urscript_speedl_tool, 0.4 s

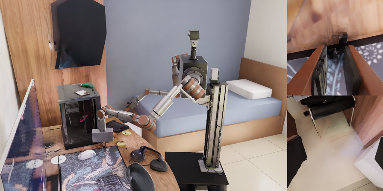R -176 1043 2450, -74 67 2, 4 2 100, 72. L -287 969 1581, -2 99 17, 99 0 12, 15. Base. Camera 988, 0 34 94, 100 0 0

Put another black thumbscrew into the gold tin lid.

speedl(in_tool([0.000, 0.000, 0.000, 0.00, 0.00, 0.00]), a=5) # right
rq_move(0) # right
speedl(in_tool([0.012, 0.006, -0.034, -0.01, 0.00, 0.02]), a=5) # left
rq_move(251) # left
set_base([0.000, 0.000, 0.000])
